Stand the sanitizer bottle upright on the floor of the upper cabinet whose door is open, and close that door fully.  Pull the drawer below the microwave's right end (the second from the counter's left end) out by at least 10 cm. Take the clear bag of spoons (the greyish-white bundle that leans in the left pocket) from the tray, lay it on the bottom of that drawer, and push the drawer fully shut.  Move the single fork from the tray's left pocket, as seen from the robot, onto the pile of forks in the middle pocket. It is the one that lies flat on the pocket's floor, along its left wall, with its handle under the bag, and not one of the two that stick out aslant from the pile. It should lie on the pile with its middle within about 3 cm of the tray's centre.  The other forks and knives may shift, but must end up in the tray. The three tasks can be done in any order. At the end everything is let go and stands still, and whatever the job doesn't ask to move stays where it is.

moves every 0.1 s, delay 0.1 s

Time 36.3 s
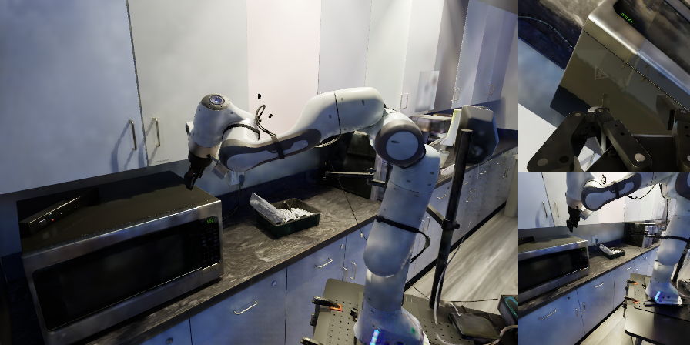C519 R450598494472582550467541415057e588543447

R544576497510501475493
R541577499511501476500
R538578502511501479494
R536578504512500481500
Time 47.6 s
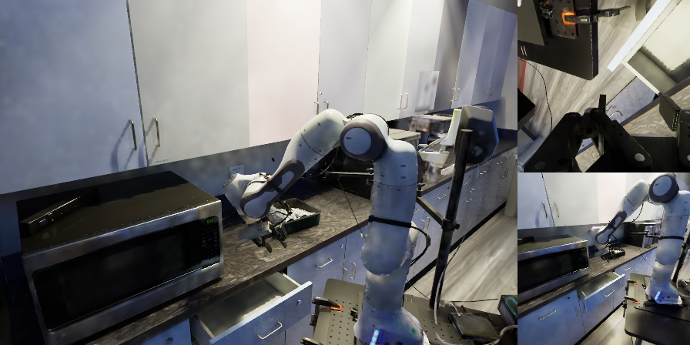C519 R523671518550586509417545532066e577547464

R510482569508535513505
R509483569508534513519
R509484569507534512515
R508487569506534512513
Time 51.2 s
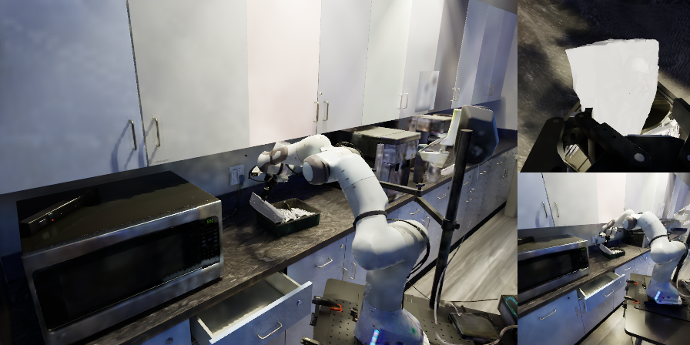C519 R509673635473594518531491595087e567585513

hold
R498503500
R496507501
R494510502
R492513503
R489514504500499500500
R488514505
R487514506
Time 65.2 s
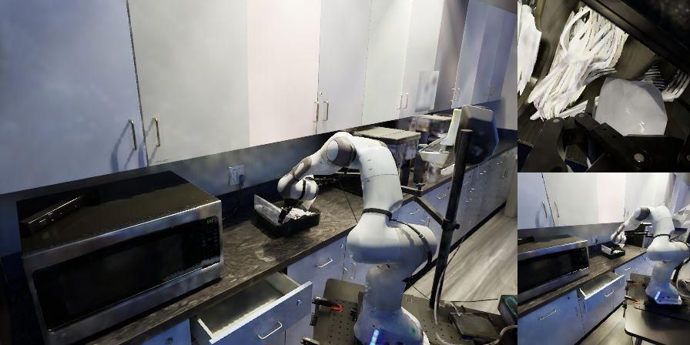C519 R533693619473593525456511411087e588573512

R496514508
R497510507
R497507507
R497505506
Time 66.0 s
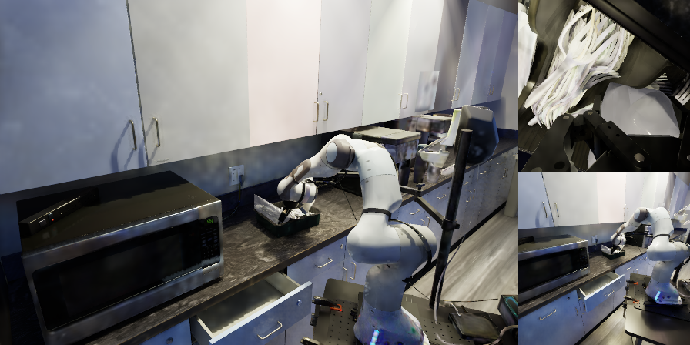C519 R532696620472593525456511411074e588575514

R499505501500500500460
R499505500500500500460
R499505500499500500460
R500505500
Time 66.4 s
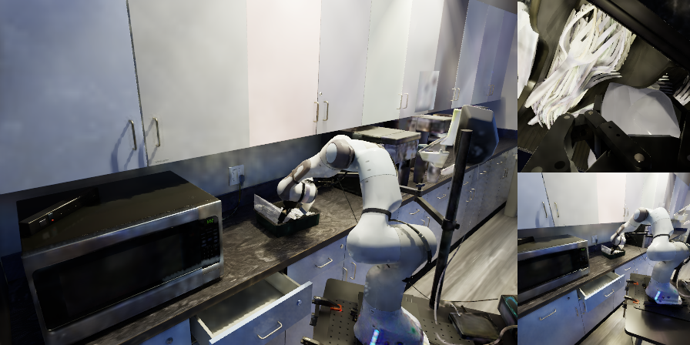C519 R532696621472592525456511411073e588576514

R500505499
R500505499
R500504499
R501504498
R501504498
R501504498
R501504498
R501504498
R501504498
R500492497
R499480496
R498467494
R497455492
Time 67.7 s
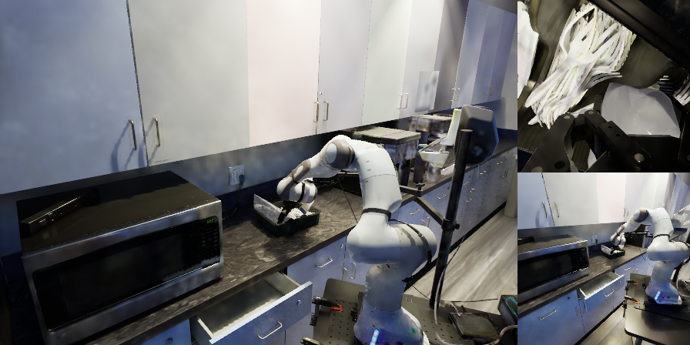C519 R532696621471592526456511411073e588576514

R495442486
R495434479
R495433473
R495436467
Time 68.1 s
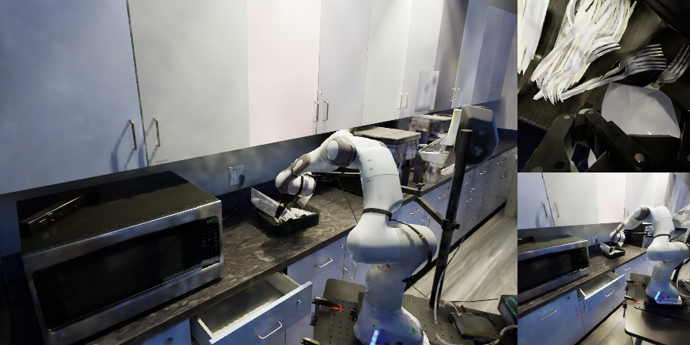C519 R528687622470592526457511410073e588572512

R498448467499502498490
R501458469499502498490
R505471474498503498490
R508480479498503498490
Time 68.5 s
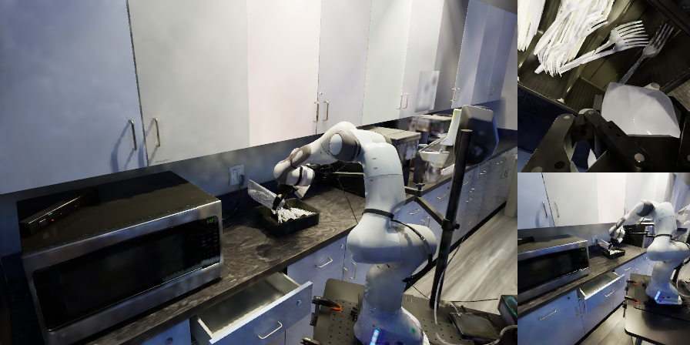C519 R524674618470592526458512410073e588565505

R509485483498503498490
R508487485498503499490
R508487486499503499490
R508486486499503499490
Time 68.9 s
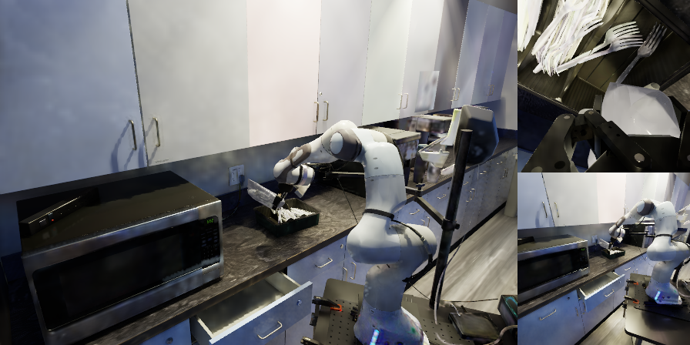C519 R524672615470592525458511410073e588563503

R507485488
R506485492
R504487496
R502492499
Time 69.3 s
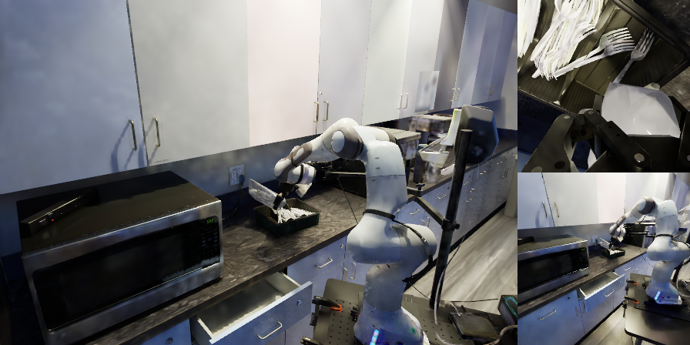C519 R526670612471593525456510411073e588561500

R500498501
R498502502
R498504503
R497503504
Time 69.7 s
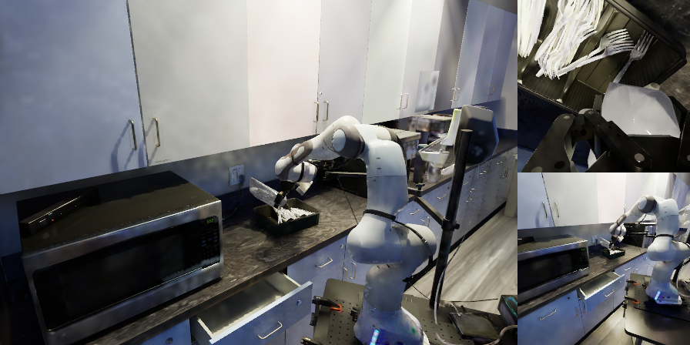C519 R527668611472593525456511411073e588559498

R497503504
R497503504
R498503504
R498502505
R498501505
R498499505
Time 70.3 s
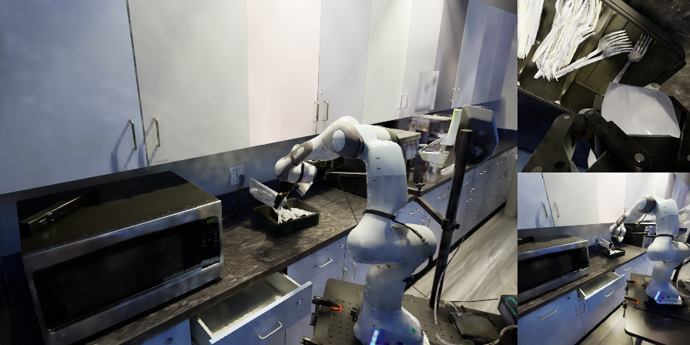C519 R526669611472593525456510411073e588560498

R498499505
R498499504
R499499502
hold
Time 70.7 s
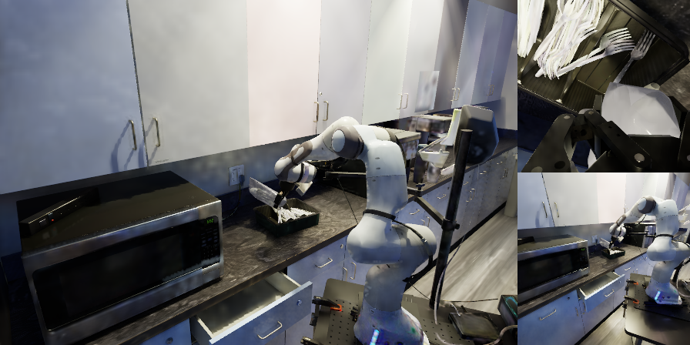C519 R526669612472593525456510411073e588560499

hold
hold
R497497484495504499490
R495494468491509499490
R492489444483515498490
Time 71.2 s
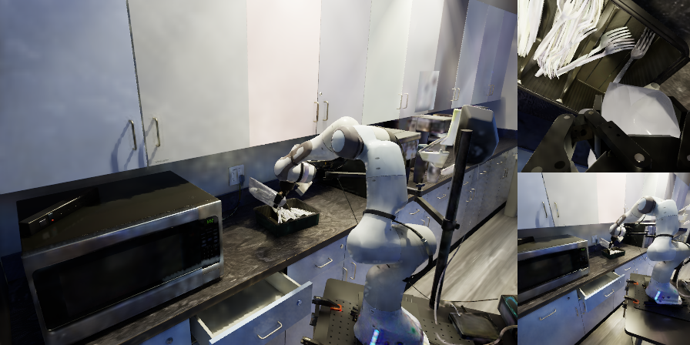C519 R525669612472593524454509412073e587560498

R493482424478520497490
R496477411475523496490
R499474404474525496490
R503478403474526496490
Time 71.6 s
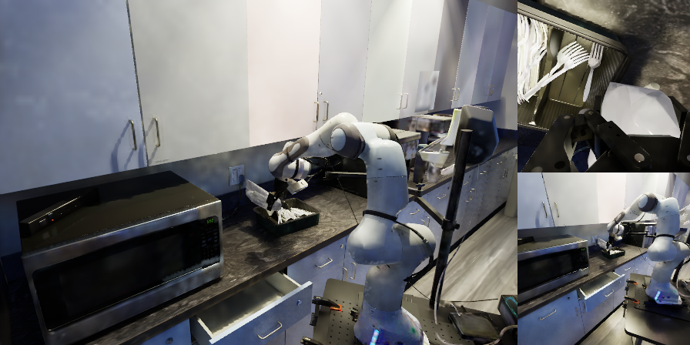C519 R518666595475596509439492421073e586556493

R506482404474526495490
R509489407473526495490
R509493410473526495490
R510499413473526496490
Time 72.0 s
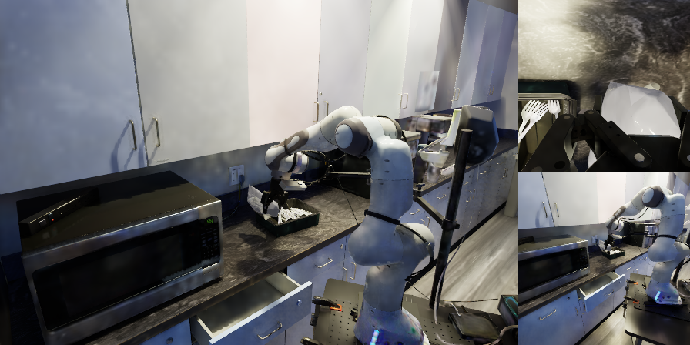C519 R515662570476597489422475443073e586551482

R510502415474526496490
R511507417474526495490
R512510419474526495490
R513512421473526495490
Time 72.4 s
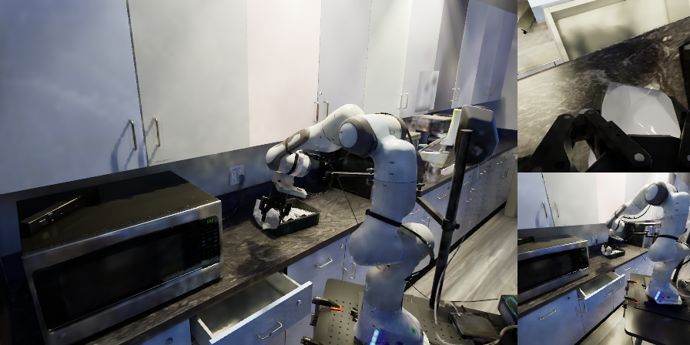C519 R514664549473591470411464473073e586548477

R514514422473526495490
R515515423473525495490
R515515425473525495490
R515513428475524496490
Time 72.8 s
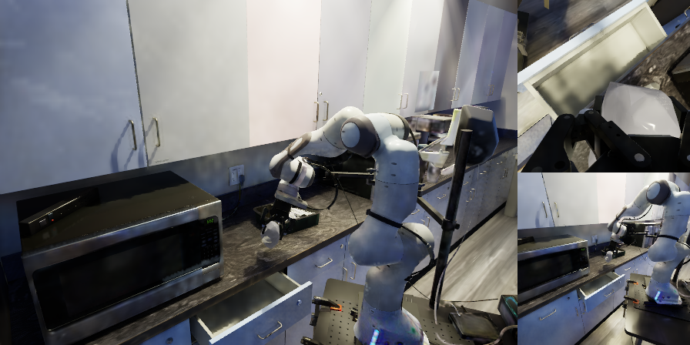C519 R515670529465582454407463505073e587547474

R515511432476524496490
R515508440479521496490
R515505447481518496490
R514501458485514497490
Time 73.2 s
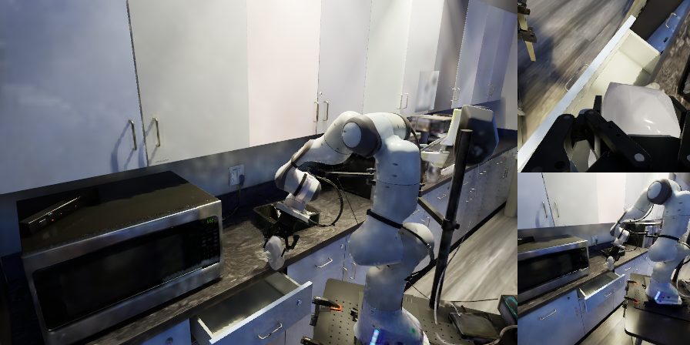C519 R515676512455571446411469533073e587547472

R513499465488511497490
R512496475491508497490
R510494482494505498490
R509491487496503499490
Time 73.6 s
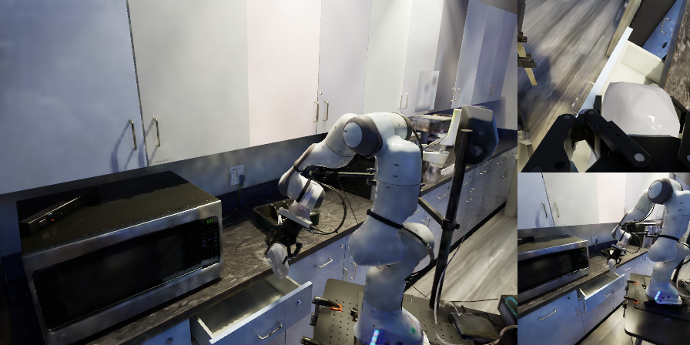C519 R516678505451566443414474544073e588546472

R508490490497502499490
R508490490497502499490
R508490490497502499490
R507492491
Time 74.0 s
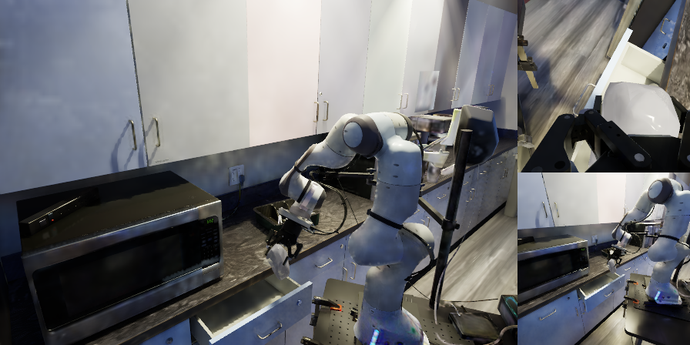C519 R517678504451565443414475545073e588546471

R505494493
R502497496
R500499498
hold
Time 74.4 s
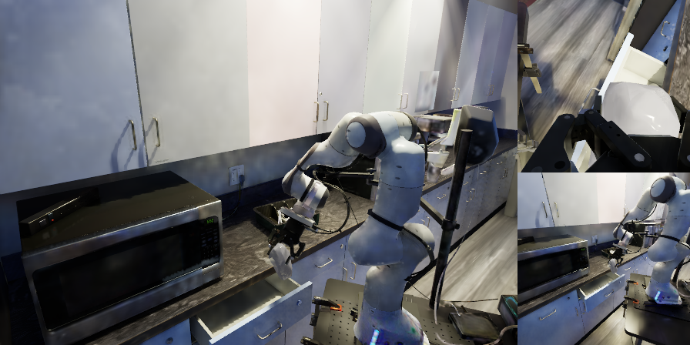C519 R519676502450565443415476547073e589545468

R498501500
R498502500
R498502501
R498502501
R499502502
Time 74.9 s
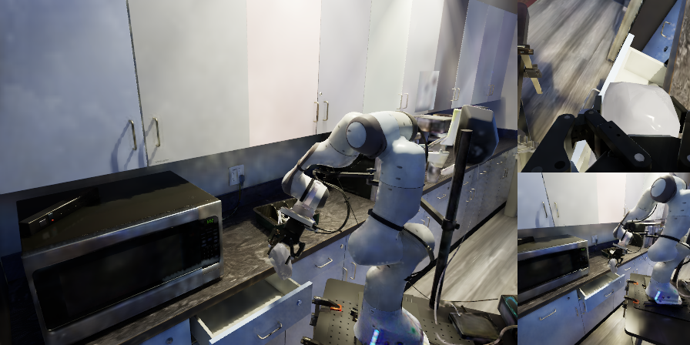C519 R519676502450565443415476547073e589545467

R499502502
R499502502
R499502501
R498502501
R498501502
R498501502
R498500502
R499500502
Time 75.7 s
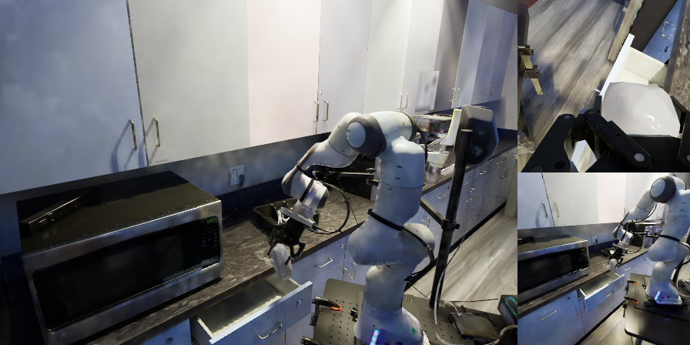C519 R519676501450565442415477547073e589545468

hold
hold
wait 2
R501509500498494502490
R501518499496487504490
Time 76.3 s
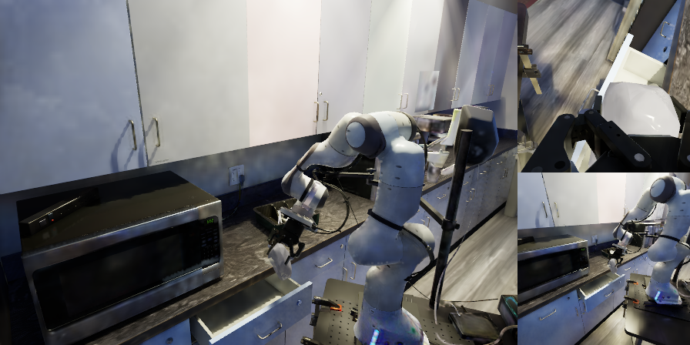C519 R518676502450565442415476547073e589546469

R502530498493479506490
R502538498490473507490
R502543499488470507490
R501546501488469507490
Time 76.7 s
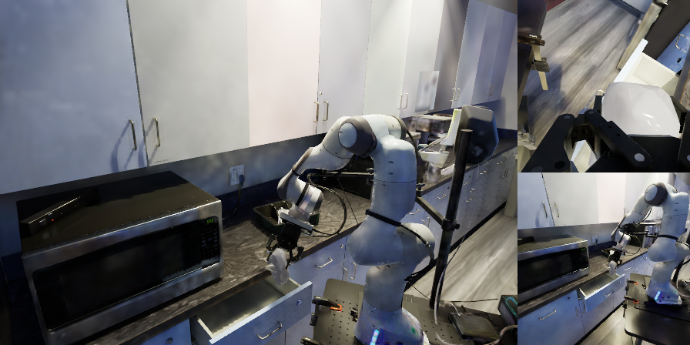C519 R519683501459561432409475532073e586550481

R500547503491469506490
R499548503494469504490
R497548504501471501490
R495547504507473499490
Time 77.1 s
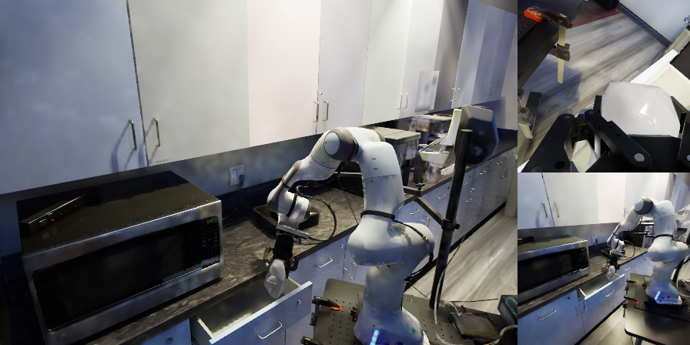C519 R520695502475554420405472510073e581562499

R495543506513478498490
R495540508518483498490
R497535509522488498490
R500531510523491498490
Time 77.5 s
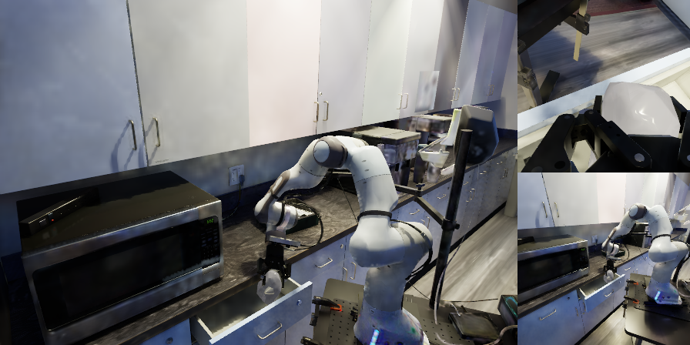C519 R516710503494564423405473486073e573571505

R504527509525493497490
R507524507525495497490
R509520506526496497490
R510516506527497498490
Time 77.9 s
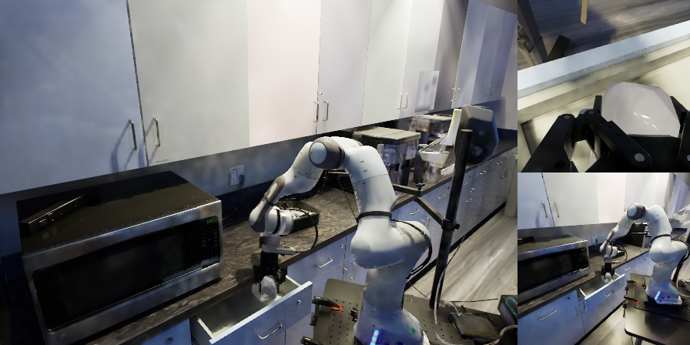C519 R512720507497579439406478476073e568570502

R511513507527498498490
R511512508527498498490
R510511508527498499490
R508510508526498499490
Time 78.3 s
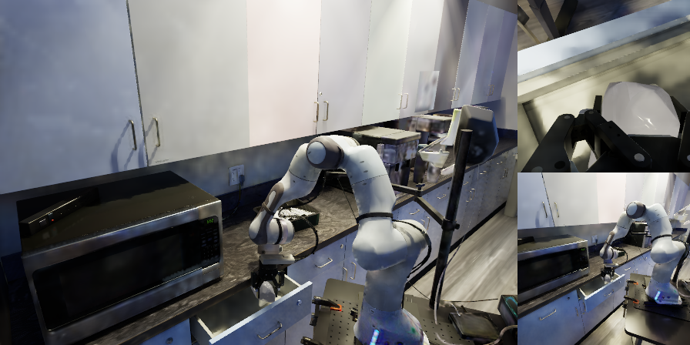C519 R511726509497592460406484471073e564568497

R507510508525498500490
R507509507525497501490
R506509507524497501490
R506510506522496502490
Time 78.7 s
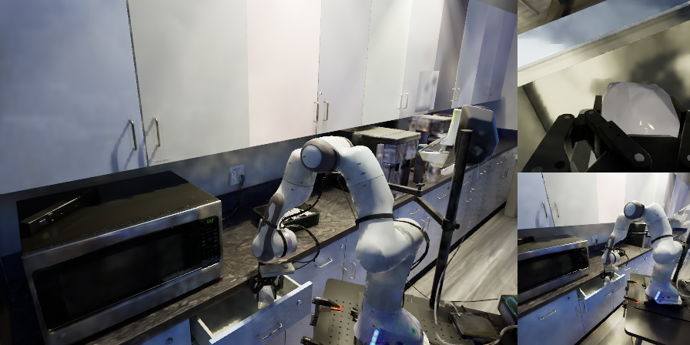C519 R510731512496599484406491468073e557568492

R504512506520495502490
R504514506519494503490
R504515507516493503490
R504515507514491503490
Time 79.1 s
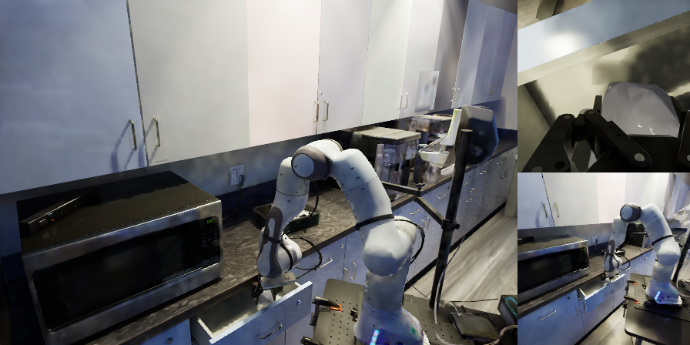C519 R509735514493600503407495464073e549571486

R504514507512491503490
R504513507511490503490
R504510506509490503490
R504508505508490502490
